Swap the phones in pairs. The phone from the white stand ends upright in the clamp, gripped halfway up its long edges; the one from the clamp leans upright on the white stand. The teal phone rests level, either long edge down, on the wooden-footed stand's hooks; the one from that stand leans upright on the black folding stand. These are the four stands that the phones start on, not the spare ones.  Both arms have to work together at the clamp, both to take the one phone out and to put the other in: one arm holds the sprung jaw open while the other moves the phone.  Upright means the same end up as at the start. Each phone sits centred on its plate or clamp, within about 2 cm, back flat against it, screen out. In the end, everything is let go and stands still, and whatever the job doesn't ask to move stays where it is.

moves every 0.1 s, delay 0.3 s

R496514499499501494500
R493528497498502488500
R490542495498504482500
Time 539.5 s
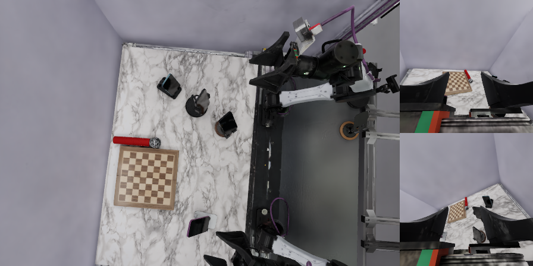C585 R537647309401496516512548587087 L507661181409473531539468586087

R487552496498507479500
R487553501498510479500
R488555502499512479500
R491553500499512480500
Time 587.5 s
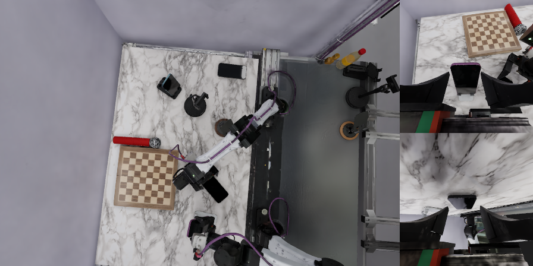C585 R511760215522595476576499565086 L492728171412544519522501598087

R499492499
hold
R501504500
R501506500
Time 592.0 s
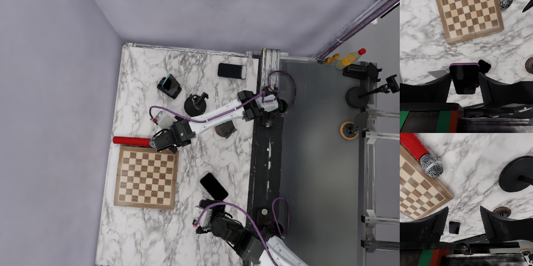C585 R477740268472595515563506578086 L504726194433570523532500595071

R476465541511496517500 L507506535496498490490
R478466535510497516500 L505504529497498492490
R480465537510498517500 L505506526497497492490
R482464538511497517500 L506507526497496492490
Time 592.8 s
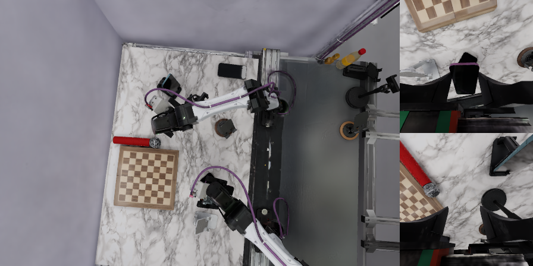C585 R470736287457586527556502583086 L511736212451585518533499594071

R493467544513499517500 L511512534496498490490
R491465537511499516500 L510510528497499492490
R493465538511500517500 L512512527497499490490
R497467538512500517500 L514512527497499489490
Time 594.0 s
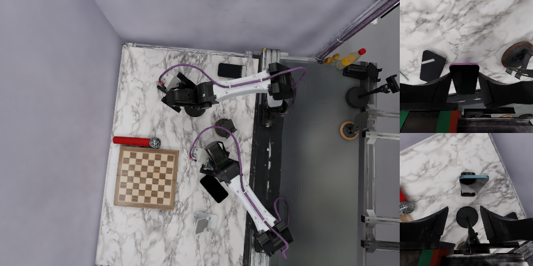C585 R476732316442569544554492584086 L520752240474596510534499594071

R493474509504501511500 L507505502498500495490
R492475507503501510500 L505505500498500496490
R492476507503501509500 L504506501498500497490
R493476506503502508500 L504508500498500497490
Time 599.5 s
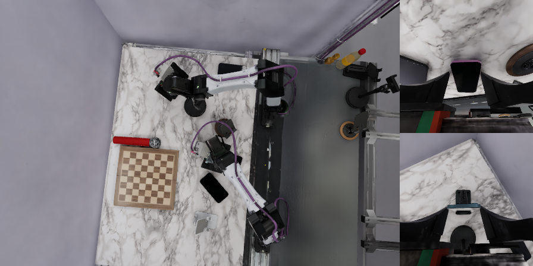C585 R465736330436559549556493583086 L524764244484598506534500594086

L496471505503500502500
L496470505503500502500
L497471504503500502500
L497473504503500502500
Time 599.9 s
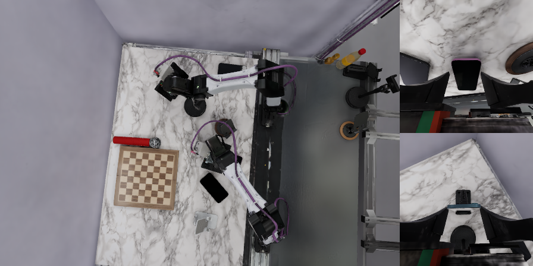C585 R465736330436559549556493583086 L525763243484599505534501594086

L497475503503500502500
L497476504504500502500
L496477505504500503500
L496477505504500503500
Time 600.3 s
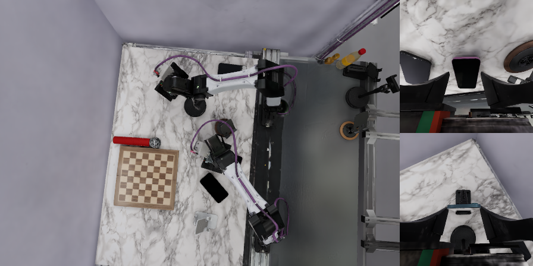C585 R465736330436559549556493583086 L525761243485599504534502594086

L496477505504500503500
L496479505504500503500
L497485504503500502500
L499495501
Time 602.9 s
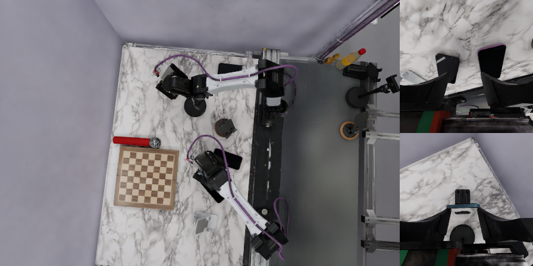C585 R465735330437560549556492582071 L517755225488599507559502581086

R526473508491501494490 L490500480506517504500
R535484514488500488490 L494500485505513502500
R542493520486501484490 L497497494505509502500
R535498514488500486490 L496494501505505502500
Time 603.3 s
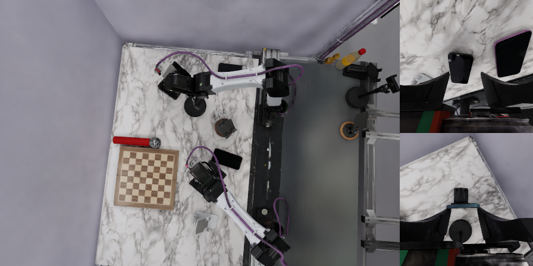C585 R470730330439563548555491583071 L514757215488599508570502572086

R537505508488499484490 L499494503505503501500
R538508505487497483490 L500494502505501500500
R531505503489497487490 L501494502505501500500
R534509505489497485490 L501495502504500500500
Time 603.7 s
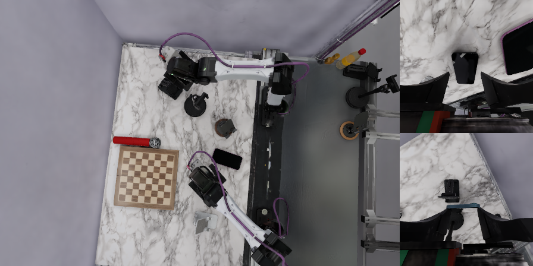C585 R480728337450576542557493582071 L512758212488599510576503565086

R537513505488496483490 L500497501
R529511501490496486490
R532516500488496484490
R535522498486495481490 L500502499
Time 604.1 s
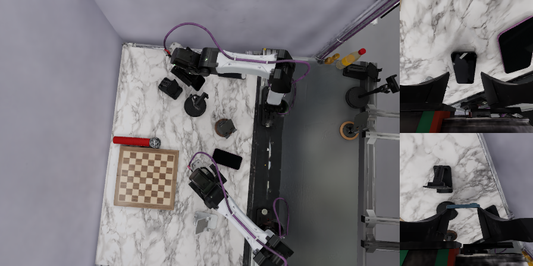C585 R491731339464588531556494582071 L513756213488598514577500564087

R529521497488495484490
R533525496487495481490
R537526492485495480490
R542530487483494477490
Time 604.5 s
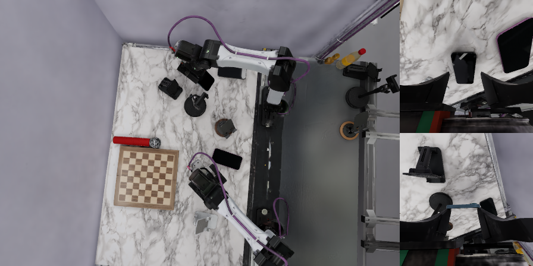C585 R499734341473594523555495584071 L512756213488598515577500564087

R547532485481494475490
R549532479480494473490
R551532473479494472490
R553531466479494471490
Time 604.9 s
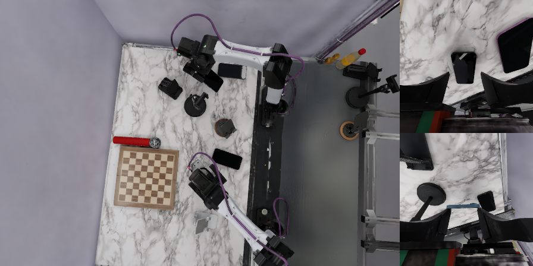C585 R508740341488599511552497585071 L512756213488598515577500564087

R553528463480494471490
R545519468484496476490
R540516470487496478490
R536514472488497480490
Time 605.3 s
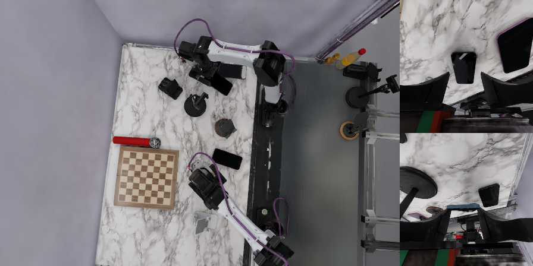C585 R519749336510599495548499588071 L512756213488598515577500564087

R535514471489496480490
R533512473489497481490
R529511478491498484490
R525510482492499486490
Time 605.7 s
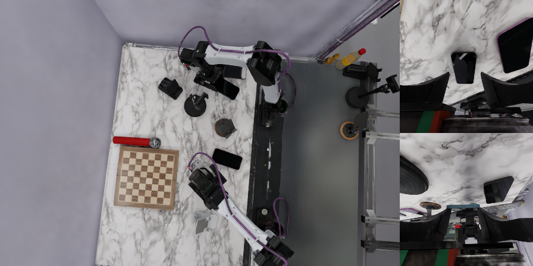C585 R525753332521597489546500589071 L512756213488598515577500564087

R522510484493499488490
R520511486494499489490
R518512486494499490490
R517512486494499490490
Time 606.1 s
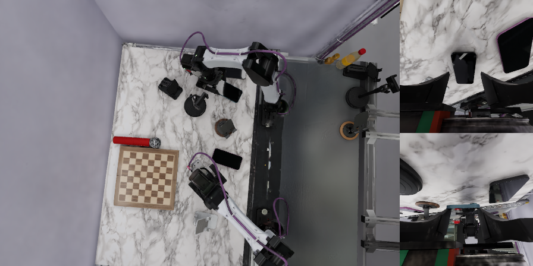C585 R527756329527596487545499589071 L512756213488598515577500564087

R517511487494499490490
R517508487494499491490
R518505487495499491490
R518503487495499491490
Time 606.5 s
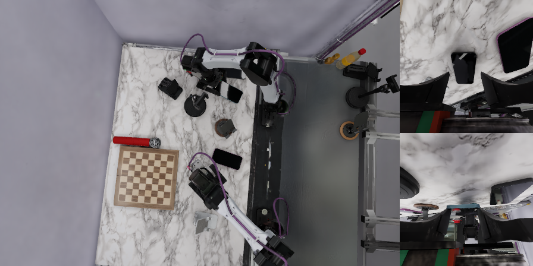C585 R528759329528595486545499589071 L512756213488598515577500564087

R517502487495499491490
R517501487495499491490
R517501487495499491490
R517500488495499491490
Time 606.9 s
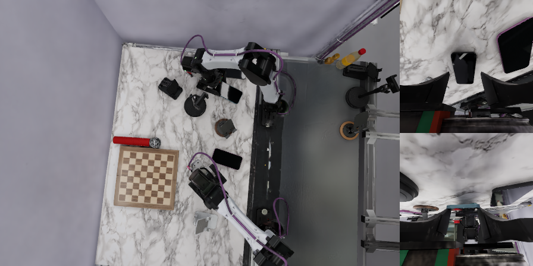C585 R528760329528595486545499589071 L512756213488598514577500564087

R514499491495500492490
R510498494497500494490
R506497497498500497490
R503497499
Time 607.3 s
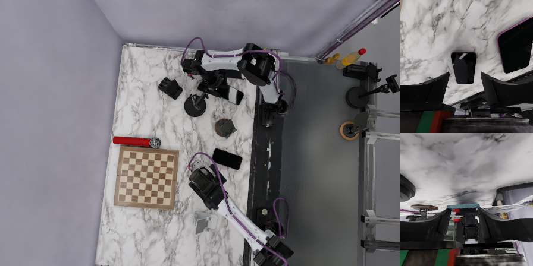C585 R530761326533593484544500590071 L512756213488598514577500564087

hold
hold
hold
hold
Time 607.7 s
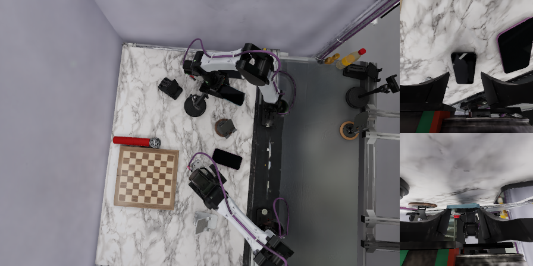C585 R532760326536592482544500590071 L512756213488598514577500564087

R499505501 L498505501
R499510501 L495510503
R499514501 L493516503501500500500
R497518502 L492519504
R495518503 L493517504
R494517503 L495515505
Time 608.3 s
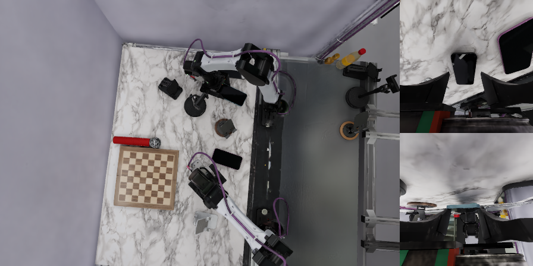C585 R533761325537591481544500590071 L512759213489598514576499565087

R493512503501500503490 L496512505
R493509503501500503490 L497509505
R494507503 L497505504
R495506503 L498502504
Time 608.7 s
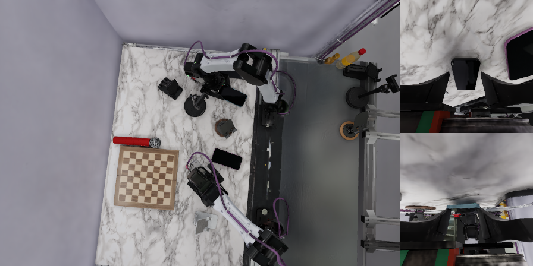C585 R533764325538591481545500590071 L511763213489599513576499565087

R495506503501500502517 L499501503
R495506503501500502517 L499501503
R496506503501500502516 L500501502
R496505503 L500500502
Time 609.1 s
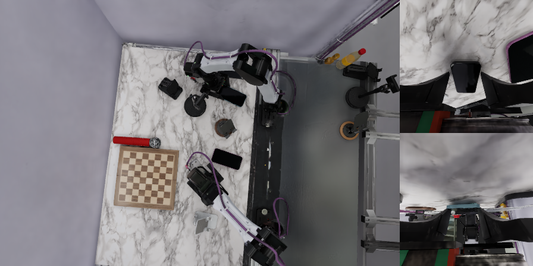C585 R533765325537591482545500590071 L510765213488598514576500565087

R496504503
R496503502
R498502501
R499502501
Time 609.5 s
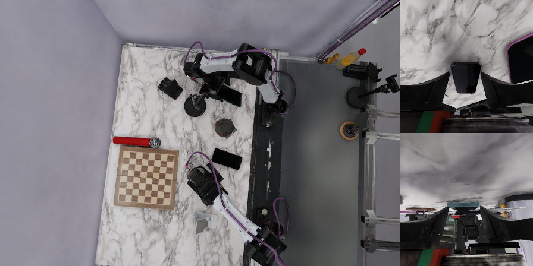C585 R533765325536591482545500590086 L510765214488598515576500565087

hold
R500497500
R501493500
R501486500
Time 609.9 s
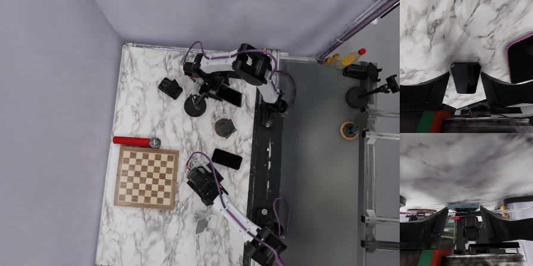C585 R532766326535592482544500590086 L510765214488598515576499565087

R501481500
R501477500
R499479501
R498478501
R498477501
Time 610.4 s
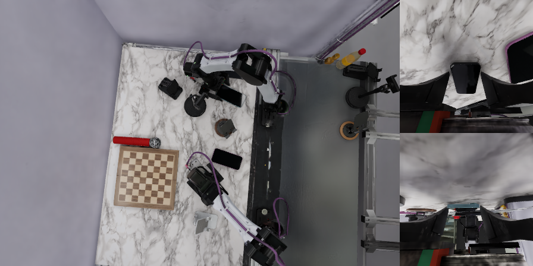C585 R532765325537591482544500590086 L510765214488598515576499565087

R497475501
R497474501
R497474501
R498476501
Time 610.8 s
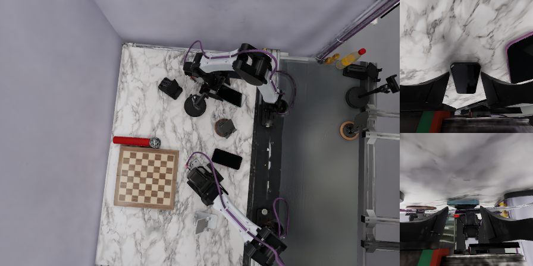C585 R533763325538591481544500590086 L510765214488598515576499565087

R498479501
R498482501
R498484501
R498485501
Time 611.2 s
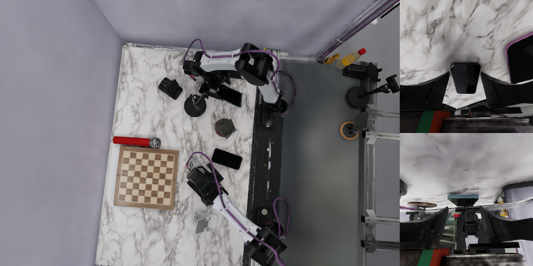C585 R532760325537591481544500590086 L510765214488598515576499565087

R497485502
R497487502
R498491501
R500497500
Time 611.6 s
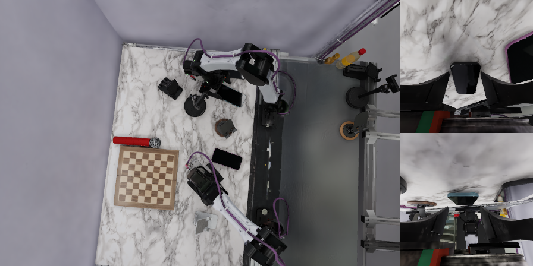C585 R532758325537591482544500590086 L510765214488598515576499565087

R502501499
R501502500
R500502500
R500502500
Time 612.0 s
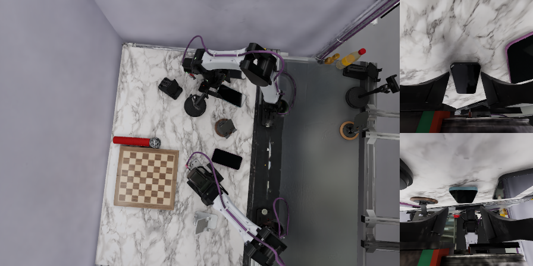C585 R532755326535592482544500590086 L510765214488598515576499565087

R500502500
R500502500
R500502500
R500502500
R500502500
R503499511500496500500 L500500500500500500460
R507496523500492500500 L500500500500500500460
R507494536500487500500 L500500500500500500460
R507493547501485500500 L500500500500499500460
R506495544502485499500 L500500499500499500460
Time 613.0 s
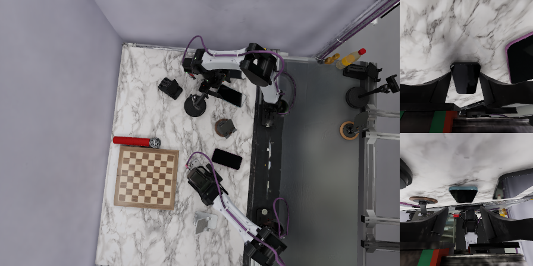C585 R532755326535592482543501590086 L510765214488598515576499565073

R506500544501483497500 L500491499500499500460
R506504544500482495500 L500481500
R505505540500484496500 L500478500
R505507537501486496500 L497464497502498503490
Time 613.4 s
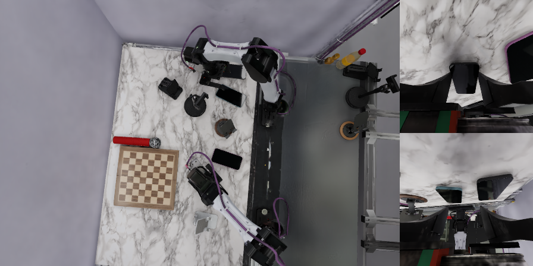C585 R532753338534593487534501594086 L510765214488598515576499565071

R506507533501487496500 L492449496505496507490
R504507529501489497500 L488443497507495509490
R503505521501492497500 L485439492509492513490
R503503513501495498500 L484442488510490514490
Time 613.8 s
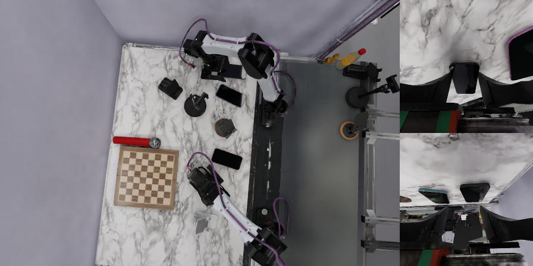C585 R533755350537593492520501598086 L512763212491599513576498565071

R501502508501496498500 L486445483510488514490
R501502506501498499500 L488449478510487514490
R501502505 L490454473509486514490
R501502505 L492462476507487513490
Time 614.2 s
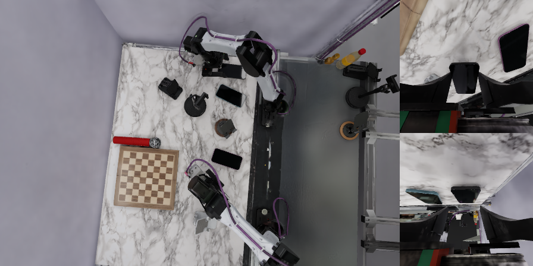C585 R534756354538592493514501599086 L508747210478595522572500569071

R501502504 L489462474508487515490
R501502504 L487461474510486517490
R500501502 L486467478509488516490
R500501502 L482464477510486519490
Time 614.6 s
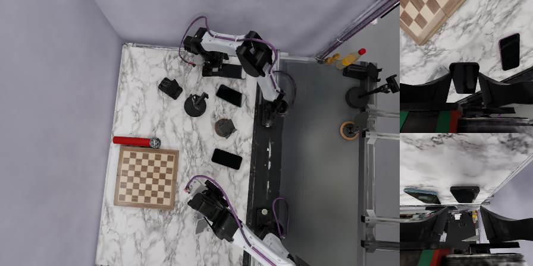C585 R534756354539592494513501599086 L507735202465590527564502577071

L478463477511486522490
L476462472512484524490
L473459468513482527490
L470458470514482528490
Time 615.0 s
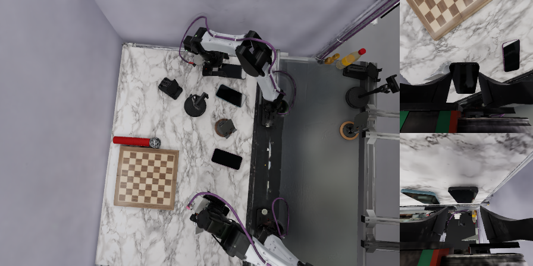C585 R534756355540592495513500599086 L506729194454584528556503583071

L469459471514483529490
L468461470513483530490
L468461471513484530490
L472463482511489525490
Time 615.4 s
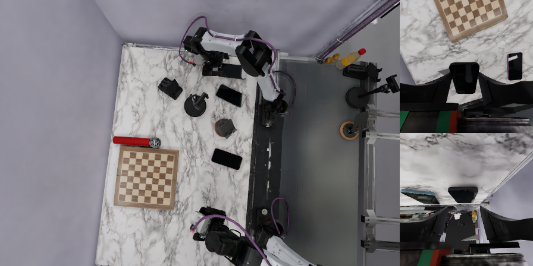C585 R534756355540592495513500599086 L502723182433570526540504592071

L473465485510490525490
L474467486509492525490
L479472489508493521490
L481476493507495518490
